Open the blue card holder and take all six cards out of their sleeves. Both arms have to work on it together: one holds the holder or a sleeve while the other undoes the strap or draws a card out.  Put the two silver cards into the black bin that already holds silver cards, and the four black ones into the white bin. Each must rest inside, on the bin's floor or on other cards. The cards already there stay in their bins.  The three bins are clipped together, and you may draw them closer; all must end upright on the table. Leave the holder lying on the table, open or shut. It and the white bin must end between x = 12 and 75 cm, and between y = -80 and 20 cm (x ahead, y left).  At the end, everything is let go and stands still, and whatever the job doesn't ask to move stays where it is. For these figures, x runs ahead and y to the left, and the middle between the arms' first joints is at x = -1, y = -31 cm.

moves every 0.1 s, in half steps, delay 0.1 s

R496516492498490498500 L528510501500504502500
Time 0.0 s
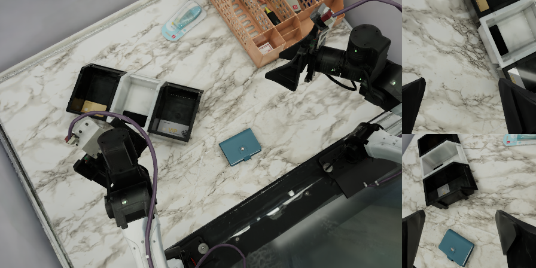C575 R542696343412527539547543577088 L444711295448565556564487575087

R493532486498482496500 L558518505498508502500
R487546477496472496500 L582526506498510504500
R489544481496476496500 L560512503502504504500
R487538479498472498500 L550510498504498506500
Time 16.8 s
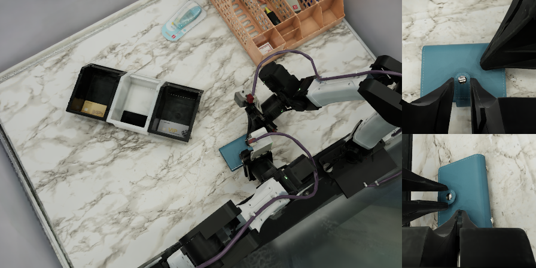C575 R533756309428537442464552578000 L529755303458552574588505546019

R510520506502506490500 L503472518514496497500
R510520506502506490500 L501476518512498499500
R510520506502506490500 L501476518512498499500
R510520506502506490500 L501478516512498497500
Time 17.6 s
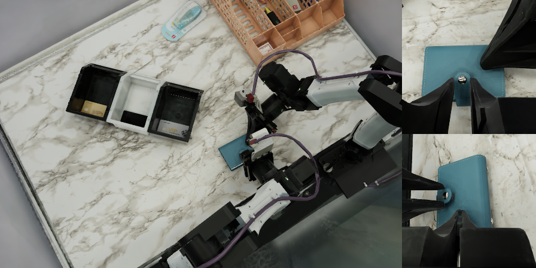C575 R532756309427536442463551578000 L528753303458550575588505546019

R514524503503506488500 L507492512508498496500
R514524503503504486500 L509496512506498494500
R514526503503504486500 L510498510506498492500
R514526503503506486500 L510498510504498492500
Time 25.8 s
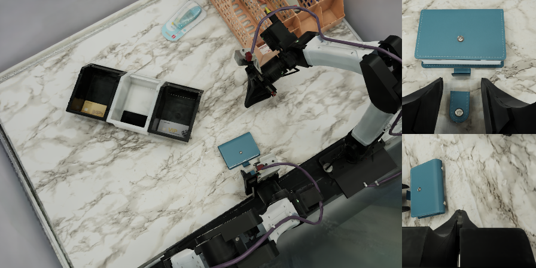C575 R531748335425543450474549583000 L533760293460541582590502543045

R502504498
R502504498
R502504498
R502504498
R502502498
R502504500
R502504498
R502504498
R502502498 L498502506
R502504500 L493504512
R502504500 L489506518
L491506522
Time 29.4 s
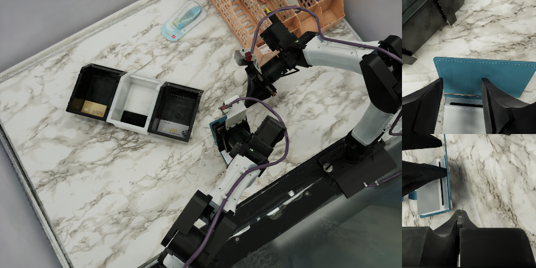C575 R532748335425543451474549583000 L512752322456557570587507549045

L530532545491512482500
L536512536499512482500
L548480506511512486493
L553458480518510491493
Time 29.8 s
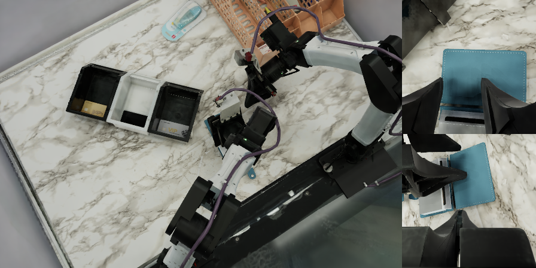C575 R532748335425543451474549583000 L511758325458563565588509547045

L551454472520508493494
L552442454524506495500
L546436448528502495500
L532448451524498497500
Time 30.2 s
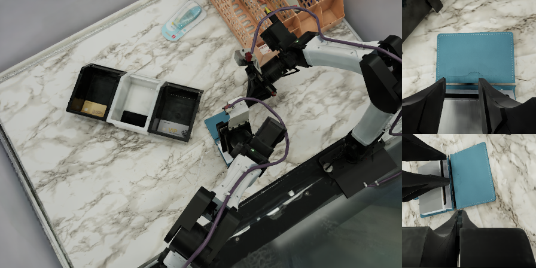C575 R532748335425544451474549583000 L517755319461559571590507543039

R503498488510496502536 L533466443522498499500
R503498476520492503536 L533482437520496499500
R503496478522492505529 L525494445516496499500
R495482478532490509500 L529500439516496499500
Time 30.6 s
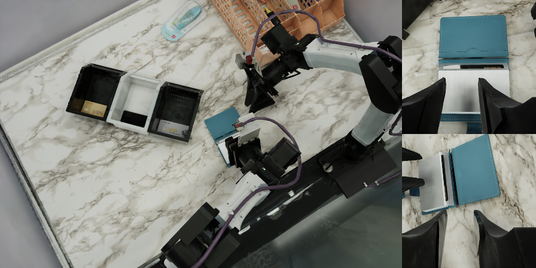C575 R534750333426545450475551582034 L522751309461552576590506542039

R489476481539486516500 L529502439518494497500
R491480486537488514500 L524500449516494497500
R489482485539488514500 L529510439514496499500
R491486486539488514500 L523520433512494501500
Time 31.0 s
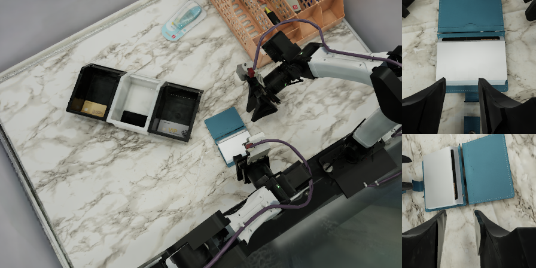C575 R535749328428550451470542586035 L527751300461547579591504542039

R491488488535488514500 L517522445510496502500
R489488481539488512500 L514514465508496500500
R489490477544488510500 L506498490508494494500
R491494468546488508500 L504494502506494494500
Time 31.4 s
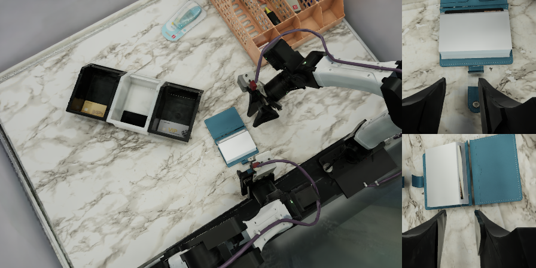C575 R535750323431555453465531588035 L529755292460544580590505542039

R489494471544490506500 L508494504504498496500
R487494483538496506500 L510494504
R484494497528500505500 L512496507
R484492501524502507500 L512496507
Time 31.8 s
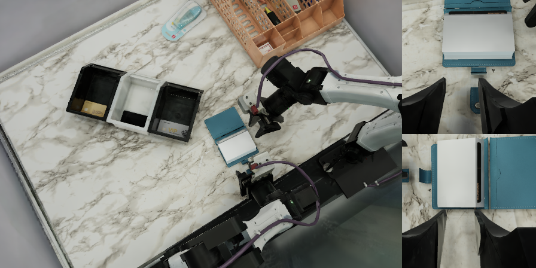C575 R537751316435563457458517589035 L528754292459543580590504544039

R484490501522502507500 L510496504
R484488495522500509500 L506498502
R484486495522500509500
R484486495522500509500
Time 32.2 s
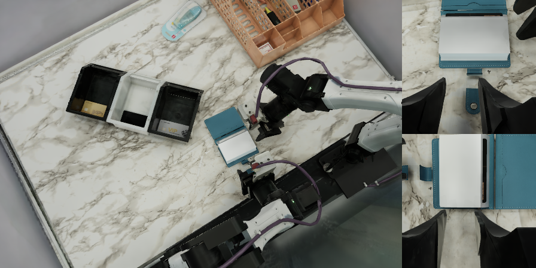C575 R537753314437567461457512590035 L529754292459543581590502544039

R482486497520500509500
R482484499518502509500
R480482505514502511500
R480480509511504513500
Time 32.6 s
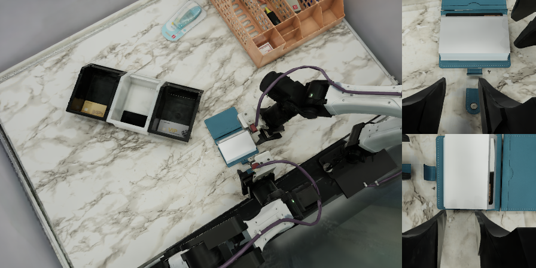C575 R538754312438570464456507589035 L529754292459543581590502544039

R479480511509502512500
R480478509507502512500
R480478509507502512500
R482478507507500512500
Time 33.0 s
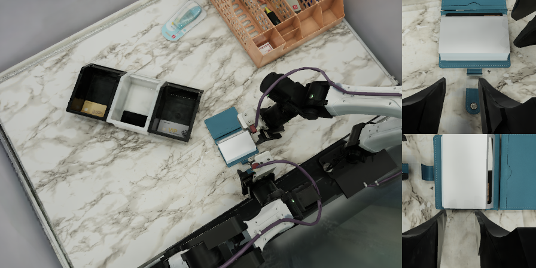C575 R537754312437570466457506590035 L529754292459543581590502544039

R486484505506500508500
R492492502
R496498502
hold
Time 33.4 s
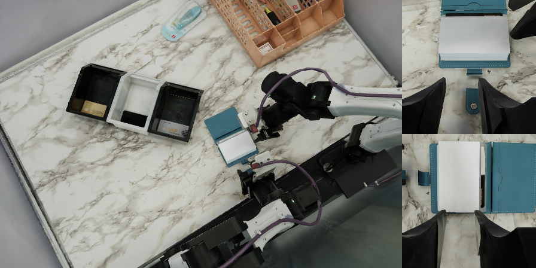C575 R535751313434568468457501590035 L529754292459543581590502544039

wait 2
R498510498
R496520498
R496526496498498500500
R502534494
R506536494
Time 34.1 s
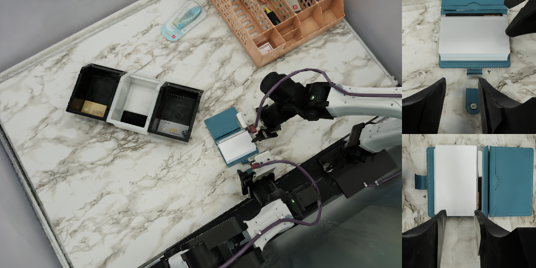C575 R534752313433568468457500590035 L529754292459543581590502544039

R506532494
R504530494
R506530494
R508526492
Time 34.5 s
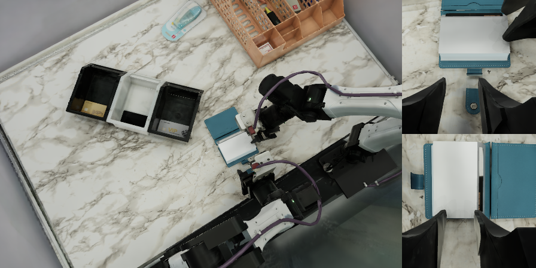C575 R534755313434568468457500590035 L529754292459543581590502544039

R508520492
R506514494
R508514492
R508514492
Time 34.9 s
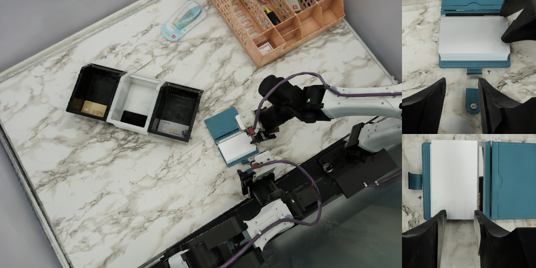C575 R534756313433567468457499590035 L529754292459543581590502544039

R508514492
R506508494
R502504496
R504504496
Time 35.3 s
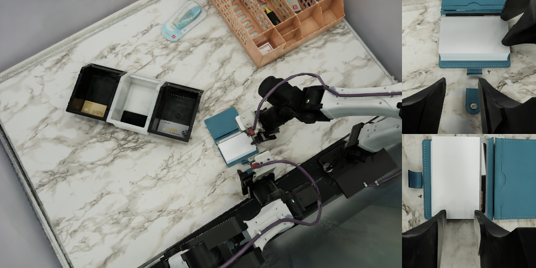C575 R534758313434568468457500590035 L529754292459543581590502544039

R504504496
R504504496
R504504496
R504504498
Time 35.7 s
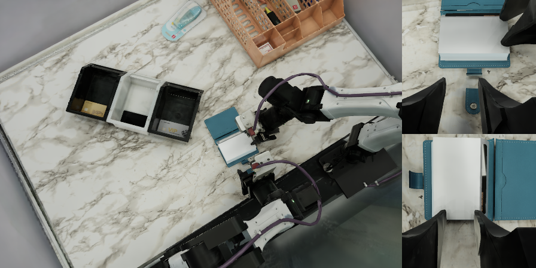C575 R534758313434567467456501590035 L529754292459543581590502544039

R504502498
R504502498
R504502498
R504502498
R504504498
R504506498
R504508498
R504510498
R504510498
R506510500
R506510500
R506510500
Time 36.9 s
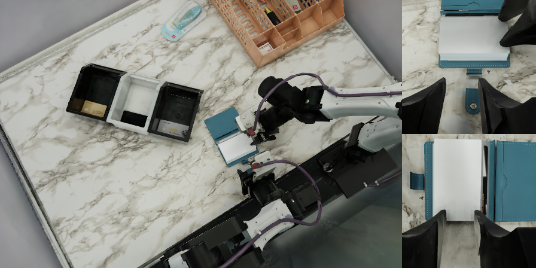C575 R534758312434567467456501590035 L529754292459543581590502544039

R506510500
R506510500
R508510500
R508510500
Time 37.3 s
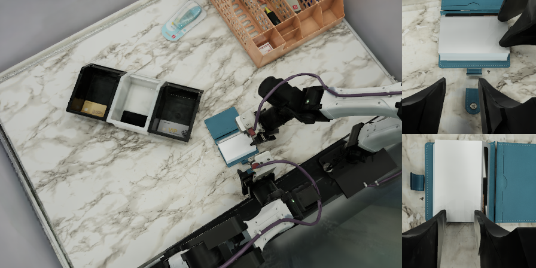C575 R534758312433566466456501590035 L529754292459543581590502544039

R508510502
R508510502
R508510502
R508510502
R508510502
R508504502
R508500502
R508494502
R508490502
R508490502502502496534
R506488502502502496534
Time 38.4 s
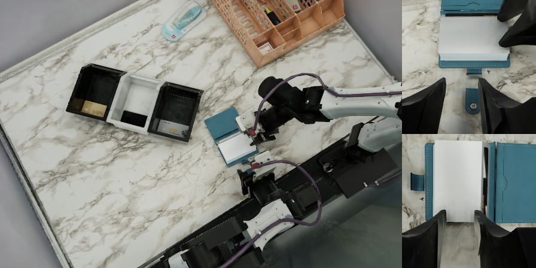C575 R534758312433566466455501589040 L529754292459543581590502544039

R504490506504502496525
R498488510506502500500
R493484512506502502500
R493484512506502502500
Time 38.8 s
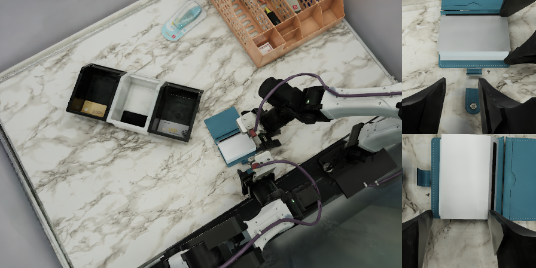C575 R536758311436568464455504589069 L529754292459543581590502544039

R493484512506504502500
R492486510504504502500
R492486510
R486488507
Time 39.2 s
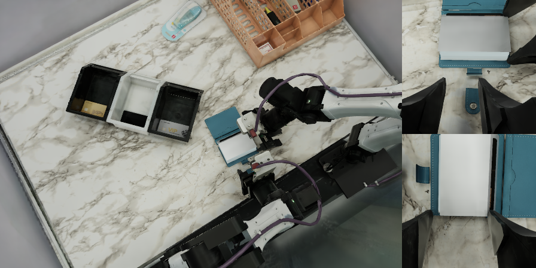C575 R537759312437570466455503589069 L529754292459543581590502544039

R484492505502500506500
R484496503502500508500
R486502503502500508500
R486500501500500508500
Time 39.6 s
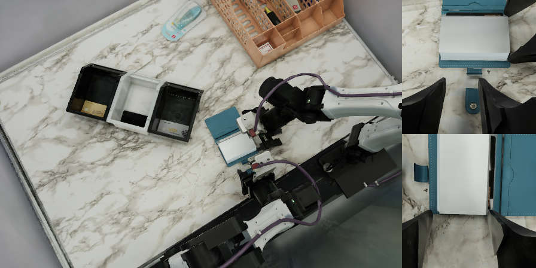C575 R537758312437570467456503590069 L529754292459543581590502544039

R486500501500500508500
R486502501500500506500
R488502501500500506500
R488502501500500506500
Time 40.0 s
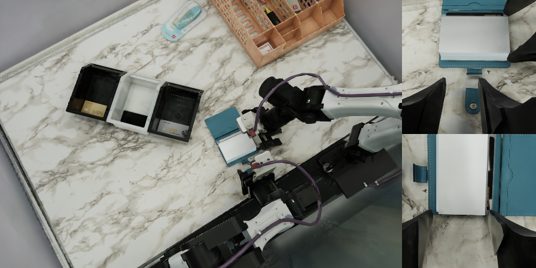C575 R536758312436570467456502590069 L529754292459543581590502544039

R490502500
R492502498498500504476
R498502496498498502476
R502504494498498500483
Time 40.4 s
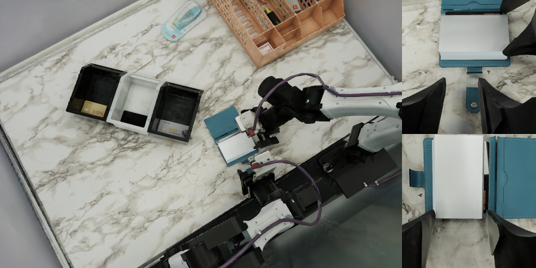C575 R535758313435568468456500590060 L529754292459543581590502544039

R504504494498498500489
R504504494498498500489
R504504494498498500489
R504504494
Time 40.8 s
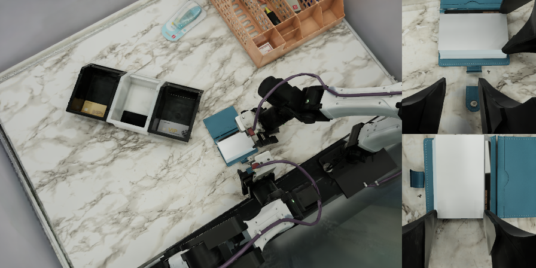C575 R534758313434568468457500590058 L529754292459543581590502544039

R504504494
R504500496488498493490
R504496498480498489490
R502492500467498482490
